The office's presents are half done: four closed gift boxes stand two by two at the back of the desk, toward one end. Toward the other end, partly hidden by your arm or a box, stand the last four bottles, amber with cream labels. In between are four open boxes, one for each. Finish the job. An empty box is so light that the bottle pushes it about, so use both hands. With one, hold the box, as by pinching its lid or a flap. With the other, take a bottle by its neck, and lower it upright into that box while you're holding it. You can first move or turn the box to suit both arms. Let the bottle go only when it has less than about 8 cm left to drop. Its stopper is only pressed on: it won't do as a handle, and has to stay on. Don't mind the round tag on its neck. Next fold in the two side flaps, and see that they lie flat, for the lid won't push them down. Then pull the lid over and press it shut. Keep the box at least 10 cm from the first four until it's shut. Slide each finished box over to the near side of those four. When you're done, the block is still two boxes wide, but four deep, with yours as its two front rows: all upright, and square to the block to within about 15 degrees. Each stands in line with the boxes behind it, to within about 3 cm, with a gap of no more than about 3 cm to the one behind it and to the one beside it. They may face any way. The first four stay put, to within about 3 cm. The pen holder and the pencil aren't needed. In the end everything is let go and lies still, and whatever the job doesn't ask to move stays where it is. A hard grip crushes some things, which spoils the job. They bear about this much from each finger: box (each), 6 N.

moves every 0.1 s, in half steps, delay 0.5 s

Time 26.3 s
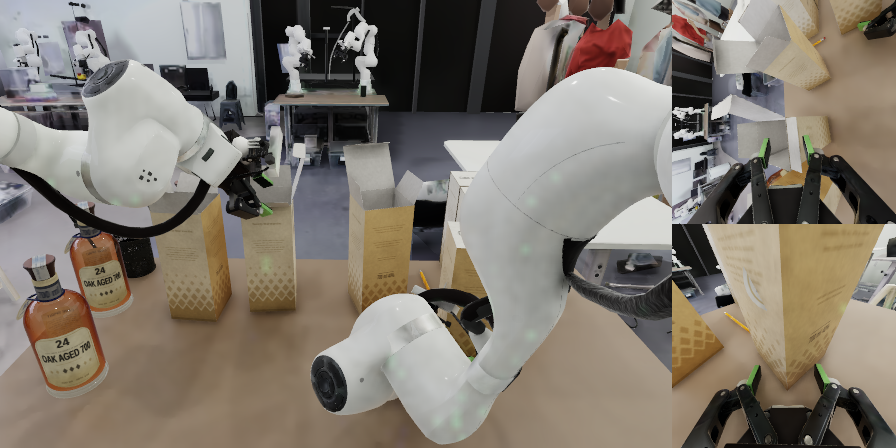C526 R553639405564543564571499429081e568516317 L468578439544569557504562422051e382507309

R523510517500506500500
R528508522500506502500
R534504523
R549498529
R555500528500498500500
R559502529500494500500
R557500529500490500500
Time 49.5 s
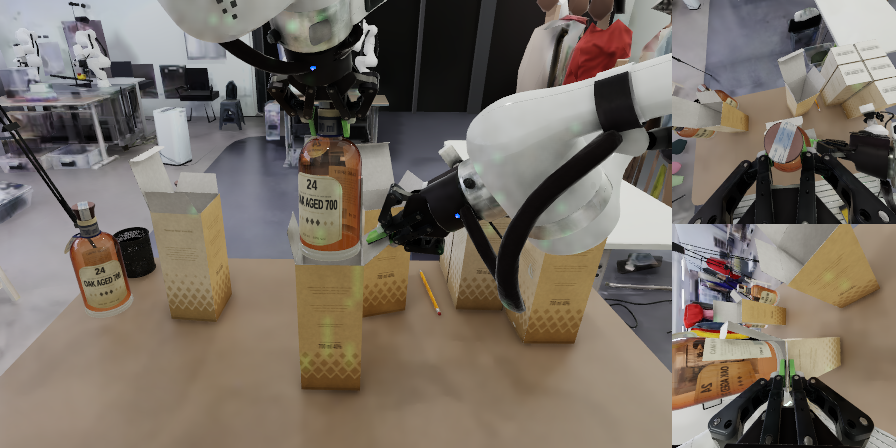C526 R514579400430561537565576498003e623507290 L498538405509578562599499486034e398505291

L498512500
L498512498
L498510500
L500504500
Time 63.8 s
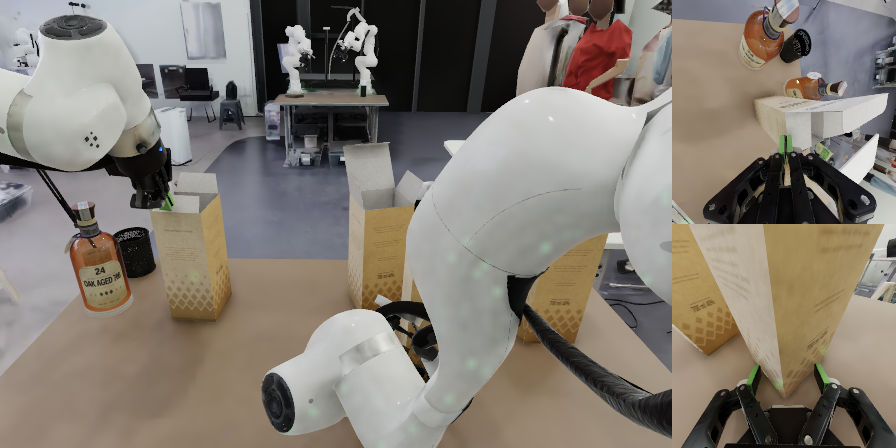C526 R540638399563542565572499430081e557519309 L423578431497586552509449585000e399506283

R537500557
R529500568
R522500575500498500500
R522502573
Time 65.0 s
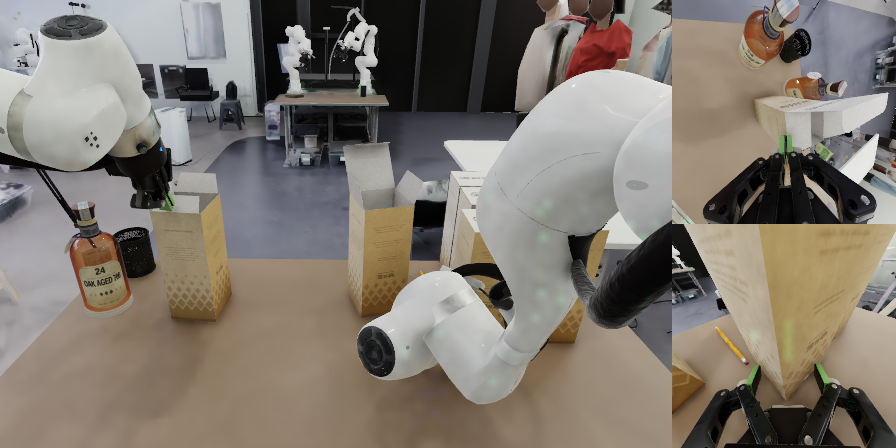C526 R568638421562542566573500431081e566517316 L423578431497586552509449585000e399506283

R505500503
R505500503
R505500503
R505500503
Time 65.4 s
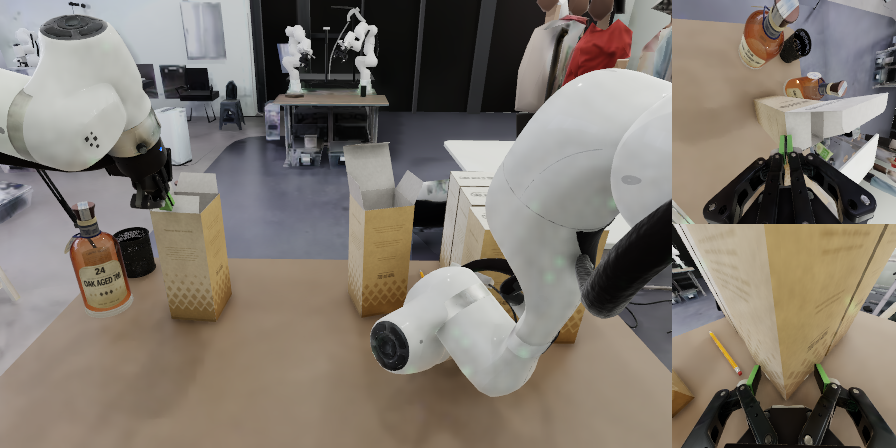C526 R573638423562542566573500431081e568517318 L423578431497586552509449585000e399506283

R503500504
hold
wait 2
L499494496490500504500
L500488490481500507500
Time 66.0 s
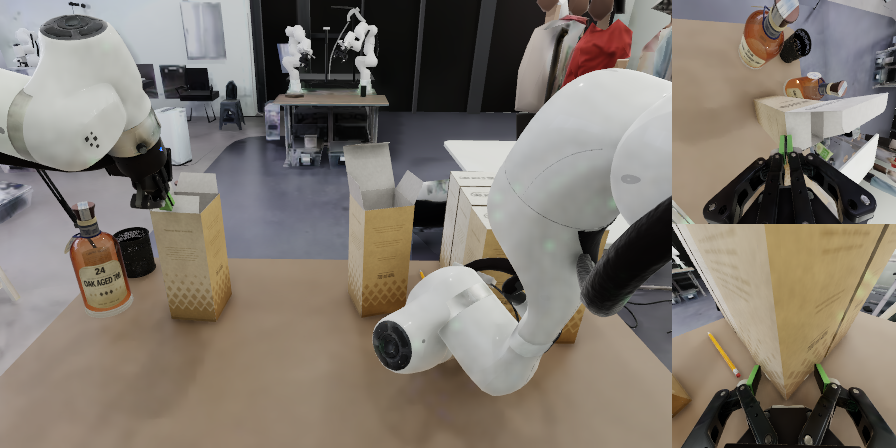C526 R573638423562542566573500431081e568517318 L423578431497586552509449585000e399506284

L503476491463498512515
L503472493454498515515
L505478519448498516527
L508486539448498516518
L510494549448498516525
L511488545452498516517
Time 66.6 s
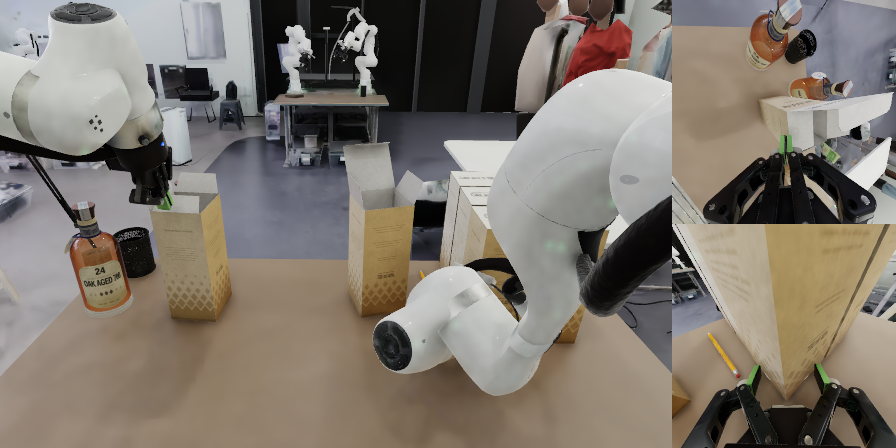C526 R573639424562542566573500431081e568517318 L422577430494590543511458590001e399506288

L508484527469498511514
L504498514479500507522
L497512507483500505513
L492530501486500502512
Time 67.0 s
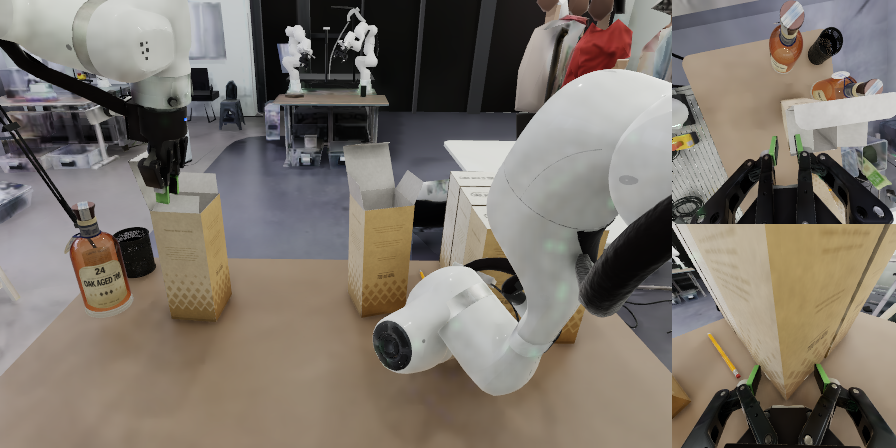C526 R573639424562542566573500431081e568517318 L423575434483598508512495599028e400507312

L492540499496500501506
L491526481
L492512475
L494494475
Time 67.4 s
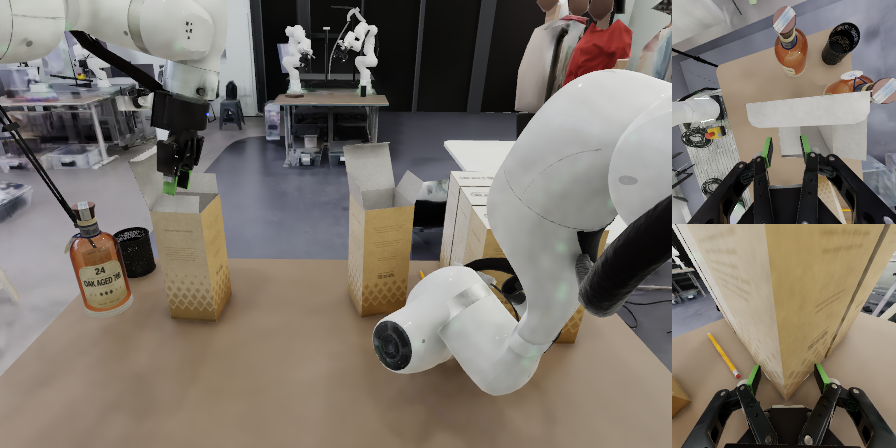C526 R573639424562542566573500431081e568517318 L424575439475596486511517598047e402515336

L497484478
L500476474508502497500
L500478472514502496500
L497488468524500496500
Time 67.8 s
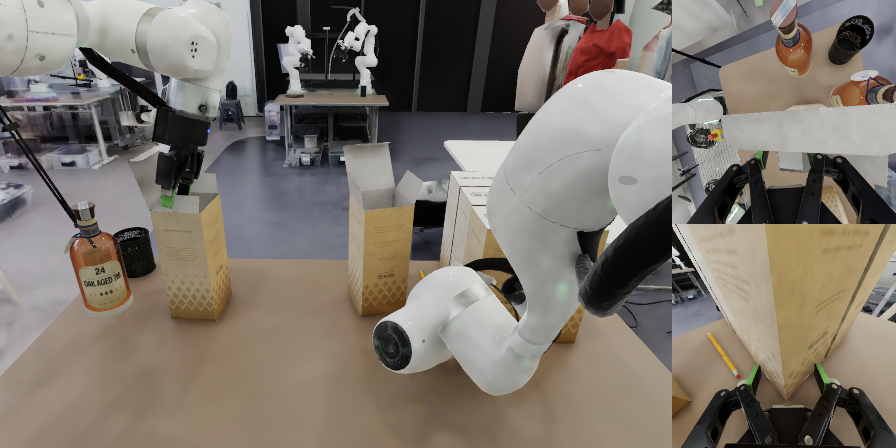C526 R573639424562542566573500431081e568517318 L422582438473595482510521597056e402516338

L495496468528500496500
L498504476532502495500
L500506486532500495500
L502508498528500496483
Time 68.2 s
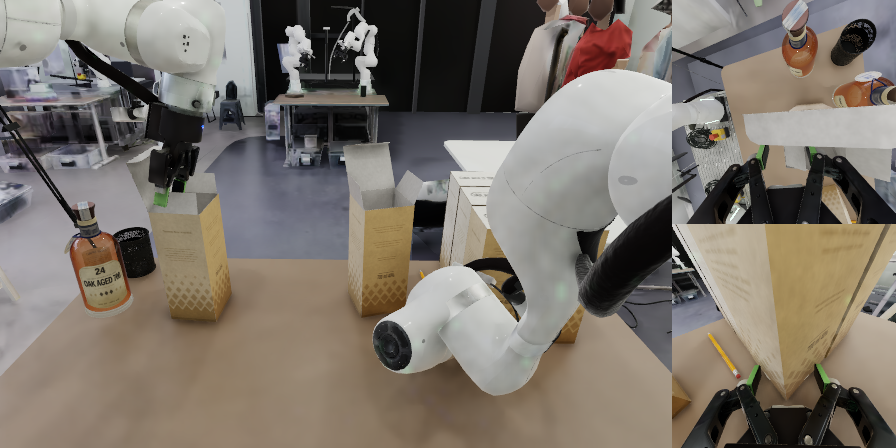C526 R573639424562542566573500431081e568517318 L422578434474596486511517598056e401513331

L503508504524500496483
L503506506524500496470
L501504506524500498478
L500504502522500499471
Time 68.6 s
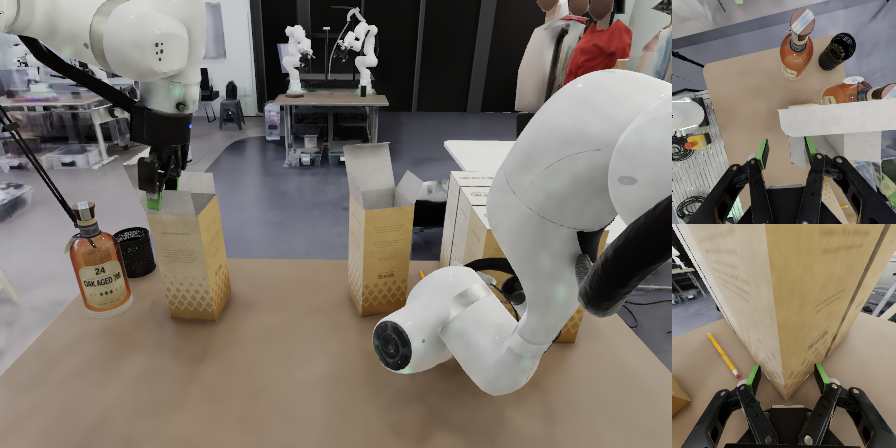C526 R573639424562542566573500431081e568517318 L421577430476597507511496599056e400506312

L501504504520500497478
L500504502512500498480
L499512496502500500489
hold
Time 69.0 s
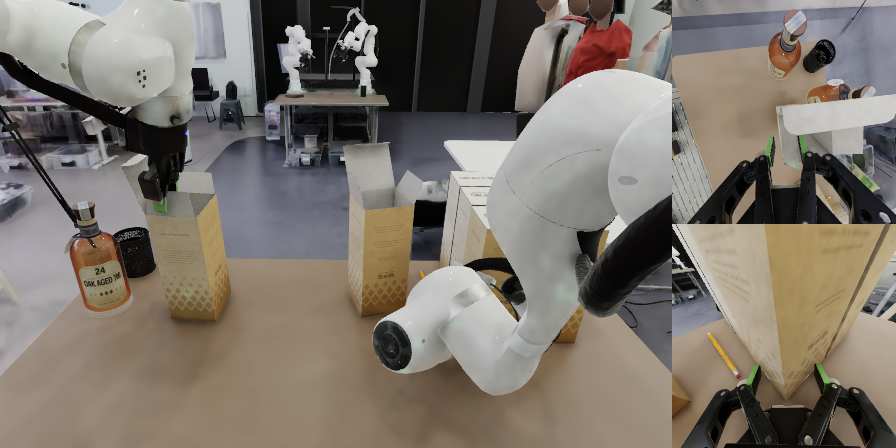C526 R573639424562542566573500431081e568517318 L422577432479595525510477597032e400505301

hold
hold
hold
hold
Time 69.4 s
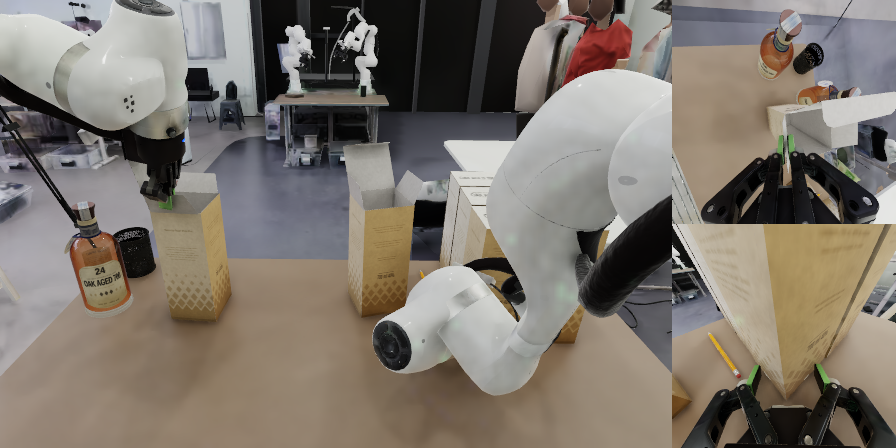C526 R573639424562542566573500431081e568517318 L422578433480591535510466594004e400505295

hold
hold
hold
R492496489 L501496504
R485492480 L502492510
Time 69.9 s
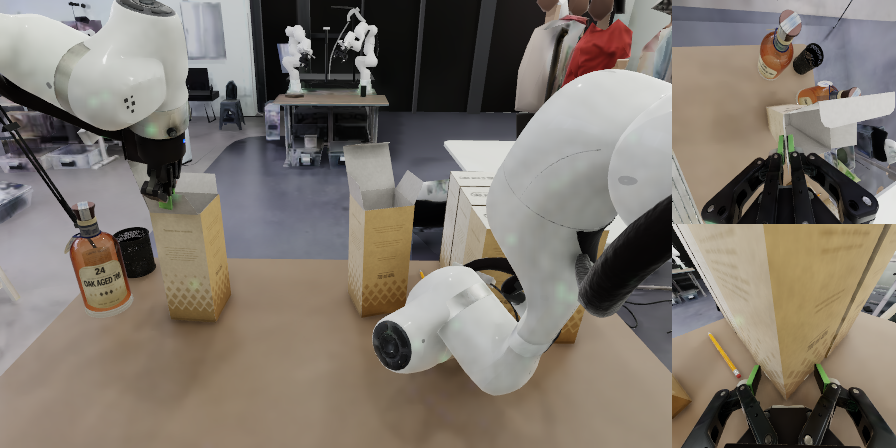C526 R573639424562542566573500431081e568517318 L422578433480591535510466594003e400505295

R460474468493496507500 L502480510
R447458462484492517500 L503472508
R432434470471486531500 L511468482502504500497
R428424479464482538500 L520470460502508500497
R419416487458478543500 L549482440504514499497
R416420483458478543500 L571490440506522499497
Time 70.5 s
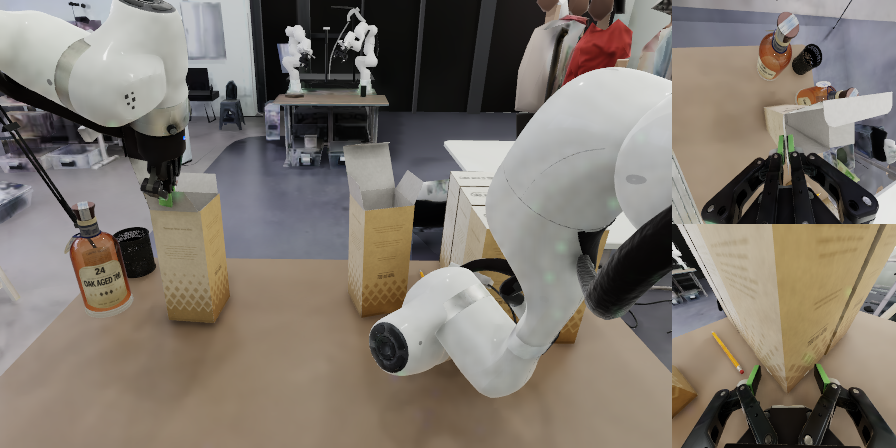C526 R570637422561543566574500432081e569515316 L422577434480591535510466594003e400505295

R416424483458478543500 L594502444506528497497
R452454491474488524500 L552502469504516497497
R454458491474488524500 L554502469504518497497
R462474490481490519500 L534502484504512499497
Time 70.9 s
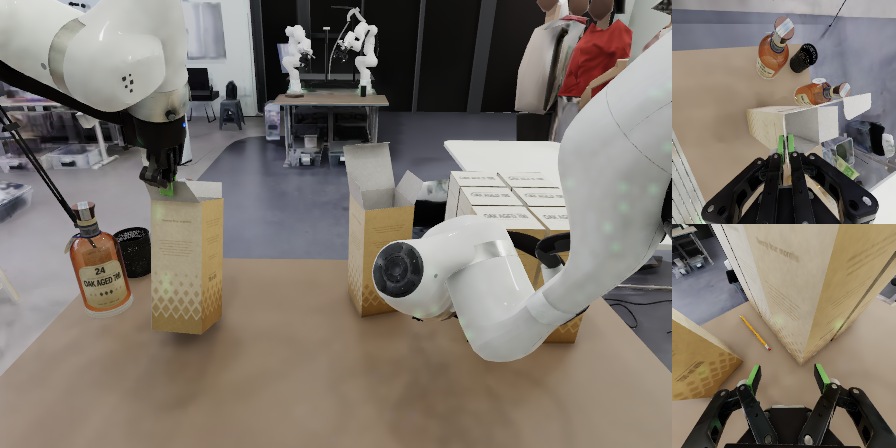C526 R555623417540568561581506441081e585507305 L426570429481591537514465593003e400505291

R446446492474486528500 L565502465503522495497
R466466491480490517500 L536498482502516500497
R437444488471484531500 L562500470503524495497
R441424483469480537500 L579502463504538497497
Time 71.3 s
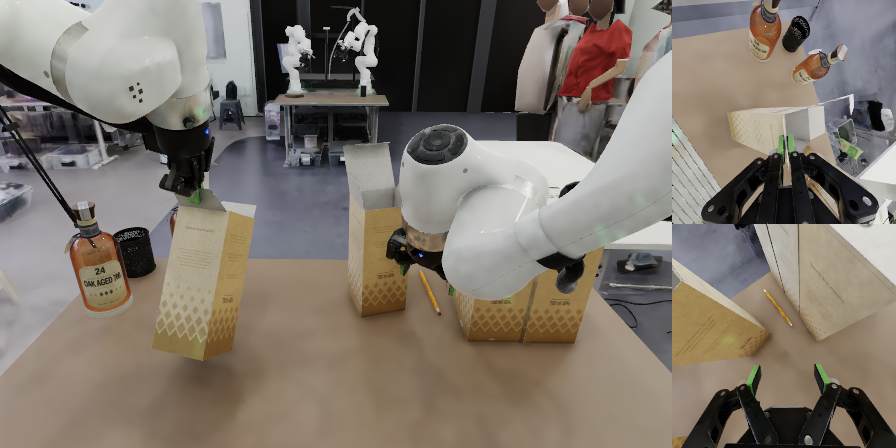C526 R541609415513588546585514449081e595504298 L441570419488590542528462588003e399506282

R434398480465476548500 L610502450503548493497
R479388469477478546500 L600502454503546495497
R504386461487480547500 L599500458503546495497
R529380451493484546500 L602502455501548496497
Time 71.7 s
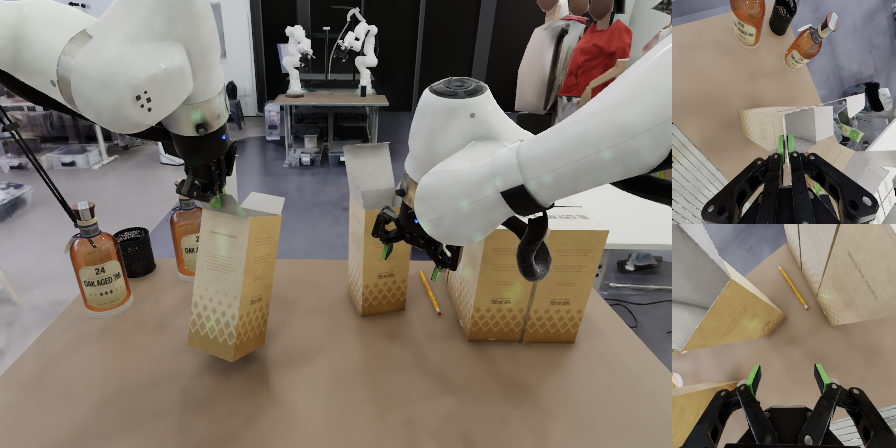C526 R531600414494595532586521454081e596504297 L452570414496589545540461583003e398507279

R532378448495484545500 L602502455501548496497
R535388452498484539500 L602500464501546496497
R537394452500484536500 L604500467501546496497
R551432449508488511500 L607500487501546494497
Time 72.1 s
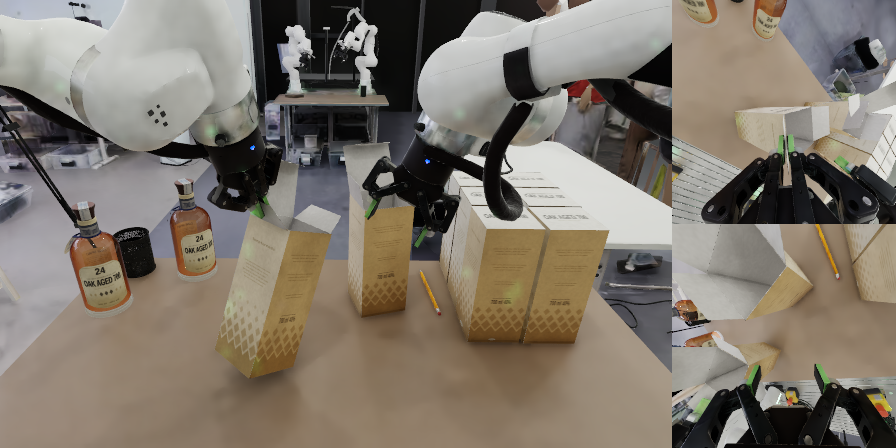C526 R523579410460591512583541461081e601504296 L473570405513588546564458564003e394507278

R564466447516490487500 L608500503501544494497
R574512442526494459500 L606502519501542494497
R582530440530496449500 L605500524499540494497
R585542448531500442500 L562504522498530490497
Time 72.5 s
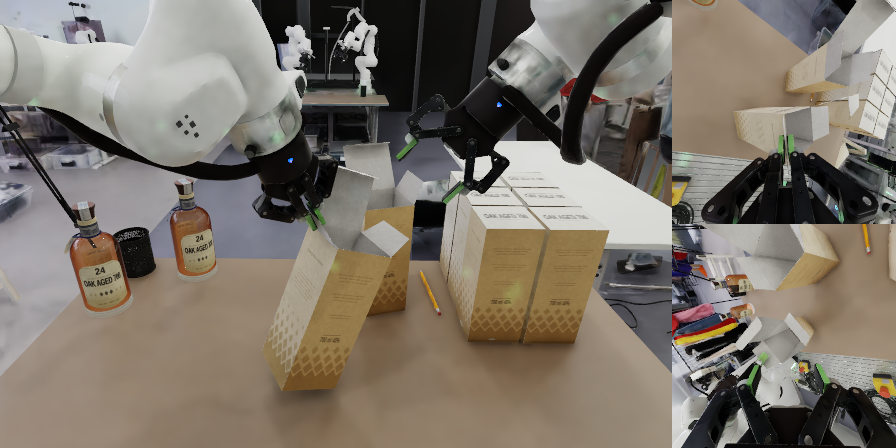C526 R531554401434575504570564469081e618506286 L495570395530587540582455536003e394506284

R578538455530498447500 L521512515498522490497
R556536493527498451500 L457518507500512488497
R536536525524500458500 L427522501500504486497
R513528541516500471500 L405522501501500484497
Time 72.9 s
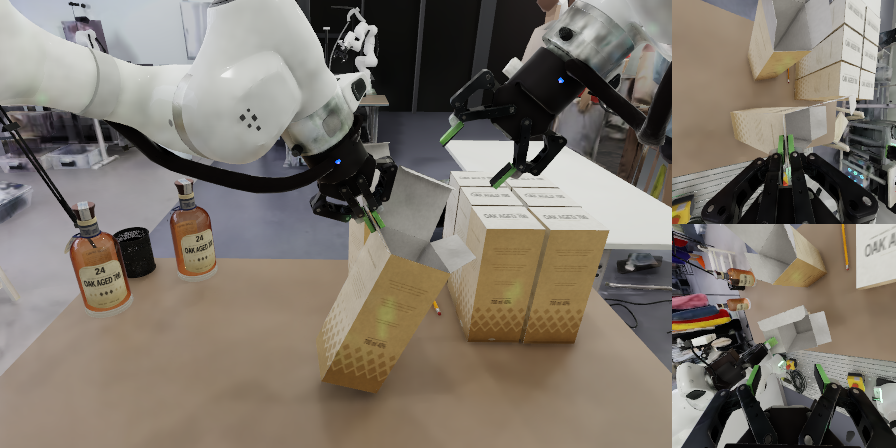C526 R545549391445583511581556483081e627509274 L517570396544585528588452508003e399505297

R503520534509500482500 L408518496501500484497
R500504514503500493500 L413514498500500486497
L415508501500500490497
L427504501499500494497
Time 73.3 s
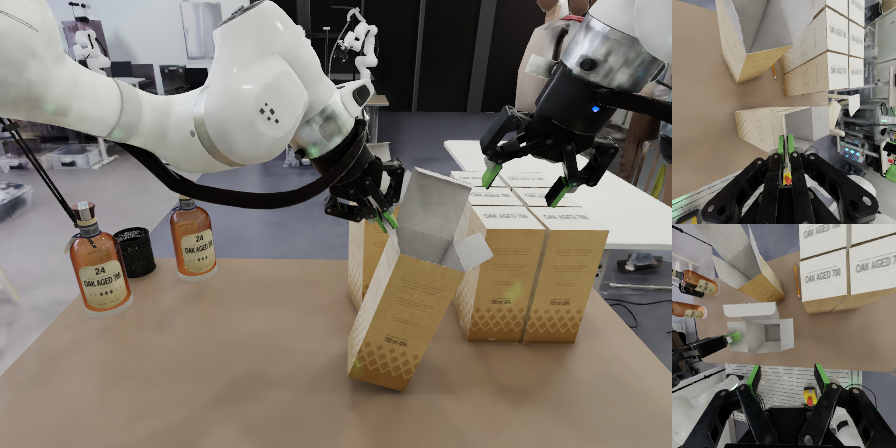C526 R560556386478593529597525494081e627512260 L518573400553582521584446497003e401505302

L437506498
L453508499
L462510500
L477508498
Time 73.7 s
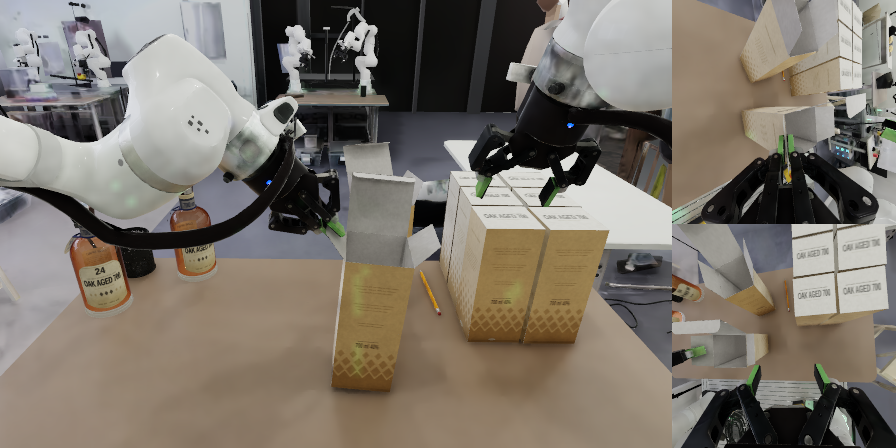C526 R561559392489593535599514495081e622510262 L498577400561576521578438497003e391505293

L486506498
L493504497
L496502499
hold
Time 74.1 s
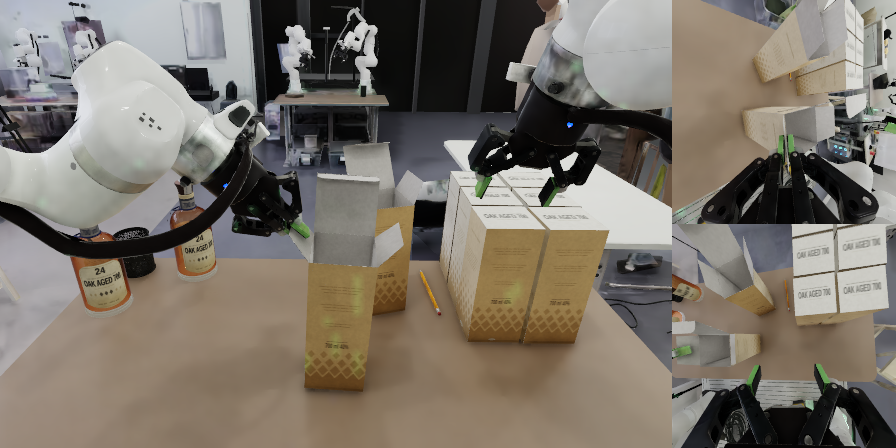C526 R560559391489593535599514495081e622510262 L486578401563575521577436497003e385506289

hold
hold
R490502502501500506500
R478506501502500510500
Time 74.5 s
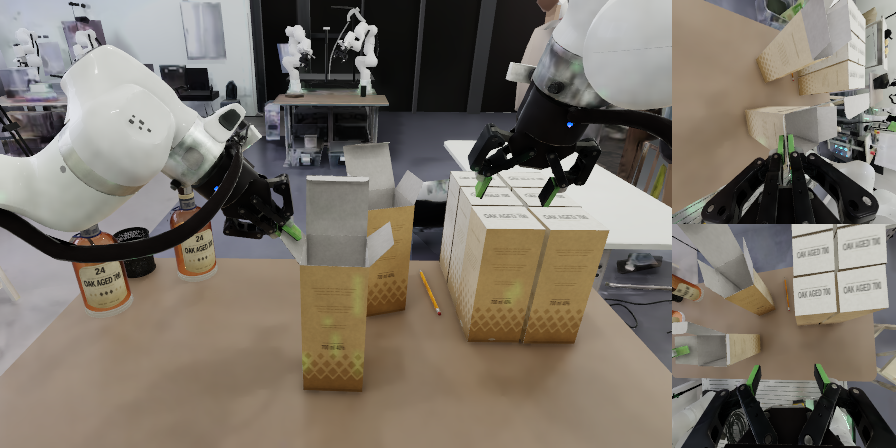C526 R560559391489593534599514495081e622510261 L484579401563575521577436497003e384506288

R454514505503498520500 L500502498500500498514
R436520506503498530500
R424522506502500536487 L498496498500502500518
R424524506502500536487 L492488499502500500510
R420522507502500536481 L473472494500500500509
R420524509502500536491 L458462490500500500505
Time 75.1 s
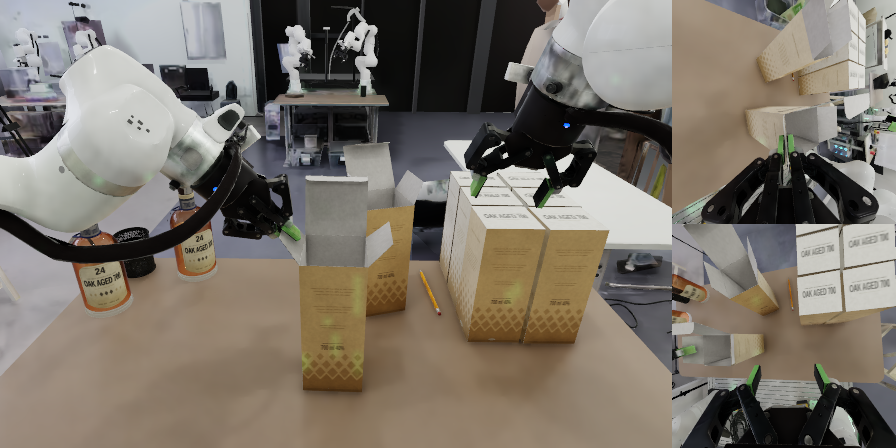C526 R557560391484592535598519495081e622510262 L483579401563575521577436497004e383506288

R424522508503498534483 L431460499501500504500
R426520508503498534491 L415468512503498506500
R448516506502500524483 L395484529503498508500
R464512506501500516491 L389490538505498507500
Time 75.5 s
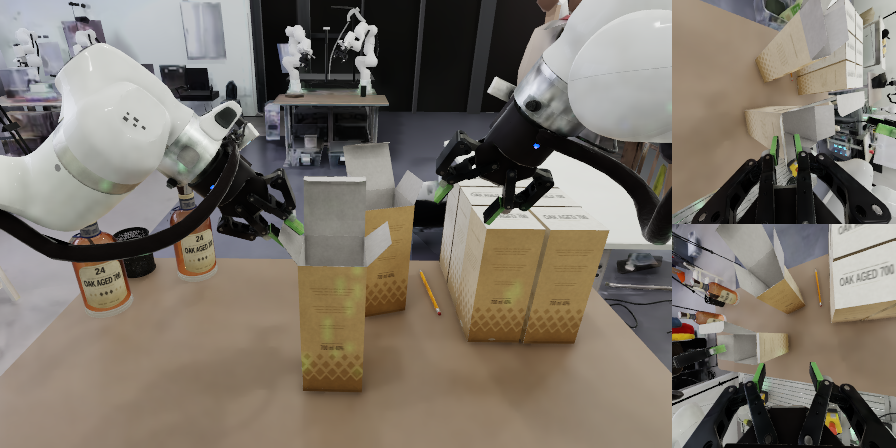C526 R542564392462585536590543495069e625510265 L482577400563574521576436496024e382506286

R486504502501500506492 L384498547505498507510
R494502501 L386496547505498507510
L388496544507498509513
L386496547508498513505
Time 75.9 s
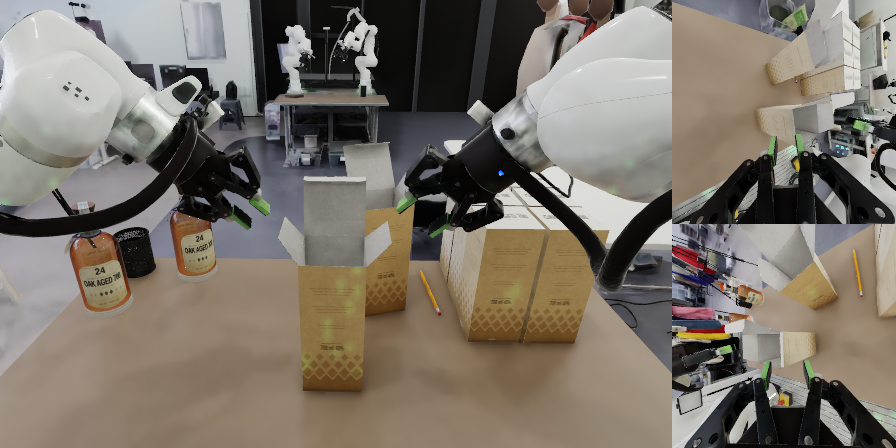C526 R527568393442573537577563496050e627509271 L467569402562575523578438496028e377508279

L386500547513496518510
L384500549516496522505
L386500547520494525510
L384502549522492527506
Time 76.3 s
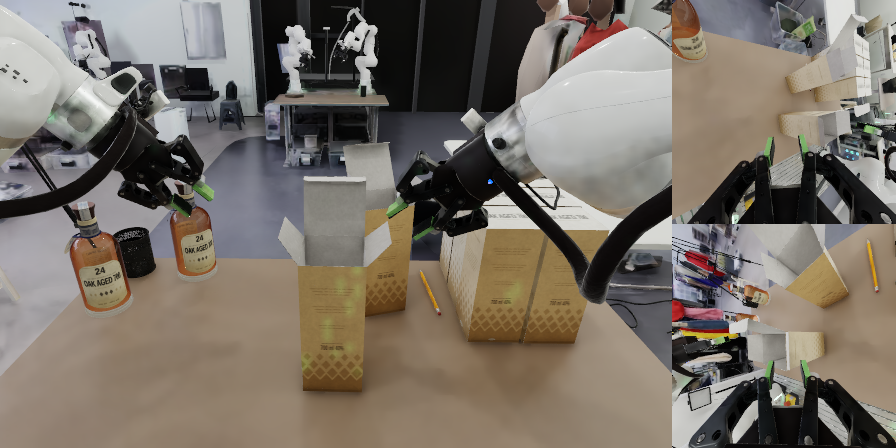C526 R524568394439570537574567497042e628509274 L443568411557577528581442494038e375509277

L384504549522492527510
L386508549522492527505
L392524546523492529508
L399542542525492530505
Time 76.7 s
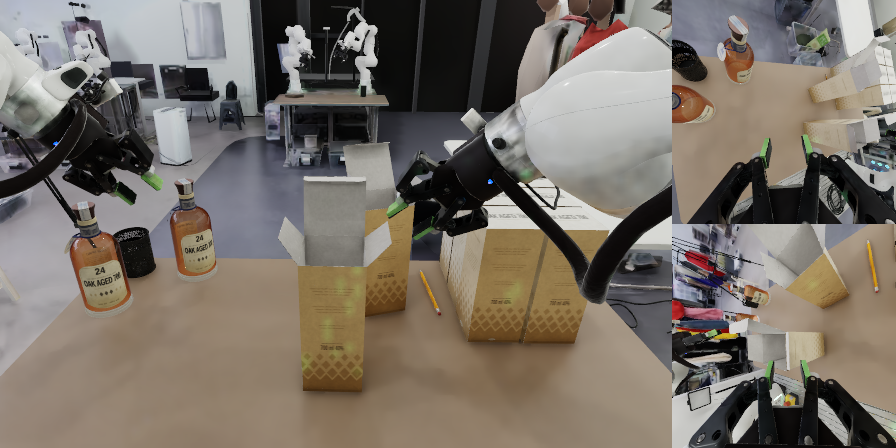C526 R524568394439570537575567497042e628509274 L418567421545581538589454491048e376509277

L415564536525492528507
L424574532524492526500
L451560524517494520500
L466538518512496514500
